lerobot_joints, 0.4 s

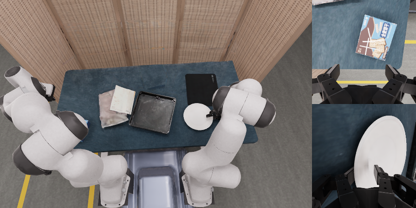R joints -18 25 -15 -134 53 124 66, 401 -388 24, 9 63 -77, 10 77 63, 34. L joints 12 -4 31 -127 2 123 84, 376 607 264, 0 0 -100, -100 -5 0, 85. Camera -126 -23 1209, 47 1 -88, -1 -100 -2
{"right_j1.pos": -18.3, "right_j2.pos": 24.9, "right_j3.pos": -14.9, "right_j4.pos": -134.0, "right_j5.pos": 52.7, "right_j6.pos": 124.0, "right_j7.pos": 65.9, "right_grip.pos": 40, "left_j1.pos": 11.9, "left_j2.pos": -4.0, "left_j3.pos": 30.8, "left_j4.pos": -126.8, "left_j5.pos": 2.4, "left_j6.pos": 123.4, "left_j7.pos": 84.0, "left_grip.pos": 100}

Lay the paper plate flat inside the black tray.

{"right_j1.pos": -26.0, "right_j2.pos": 32.1, "right_j3.pos": -14.6, "right_j4.pos": -126.2, "right_j5.pos": 52.9, "right_j6.pos": 108.6, "right_j7.pos": 61.3, "right_grip.pos": 0, "left_j1.pos": 11.9, "left_j2.pos": -4.0, "left_j3.pos": 30.8, "left_j4.pos": -126.8, "left_j5.pos": 2.4, "left_j6.pos": 123.4, "left_j7.pos": 84.0, "left_grip.pos": 100}
